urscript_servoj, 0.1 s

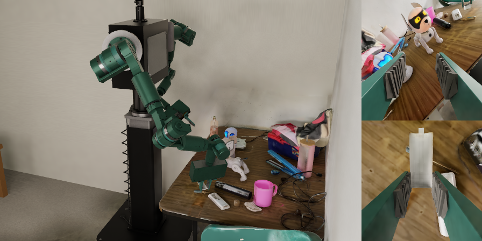R joints -59 63 33 -71 66 66 -82, 348 -197 63, -20 32 -93, 83 56 2, 26. L joints 112 72 -15 -91 91 66 -71, 166 201 187, 83 -38 -40, -55 -67 -50, 38. Torso joints 30. Base. Camera 694 -1680 936, -28 90 -34, 96 30 0
servoj([-1.0384, 1.0916, 0.5775, -1.2316, 1.1562, 1.1456, -1.4371]) # right
rq_move(171) # right
servoj([1.9542, 1.2652, -0.2664, -1.5826, 1.5878, 1.1457, -1.2460]) # left
rq_move(134) # left
set_torso([0.030])
set_base([0.000, 0.000, 0.0000])

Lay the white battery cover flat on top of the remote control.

servoj([-1.0739, 1.1116, 0.6063, -1.2324, 1.1929, 1.1182, -1.4370]) # right
rq_move(210) # right
servoj([1.8805, 1.2361, -0.2452, -1.5741, 1.5787, 1.0260, -1.0635]) # left
rq_move(139) # left
set_base([0.000, 0.000, 0.0002])
